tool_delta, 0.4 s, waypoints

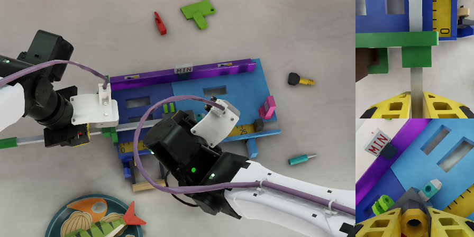R 50 769 331, -2 62 78, 78 50 -38, 22. L -148 781 316, 32 95 5, 16 0 -99, 10. Camera 859, 4 91 41, 100 -4 0

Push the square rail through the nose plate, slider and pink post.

R499498499499502499478 L500500500500500500498
